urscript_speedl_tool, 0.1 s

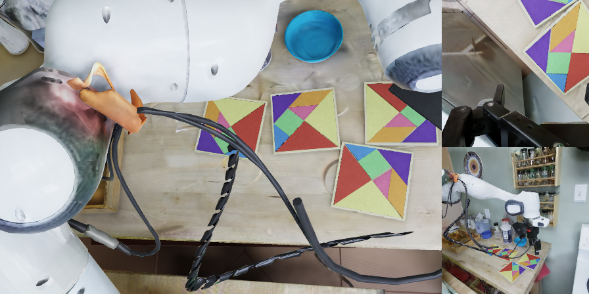R 205 718 268, 3 100 1, -67 1 74, 87. Camera 856, -22 93 30, 97 23 0

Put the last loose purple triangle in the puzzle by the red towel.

speedl(in_tool([0.001, 0.005, 0.000, 0.00, 0.00, 0.00]), a=5)
rq_move(0)
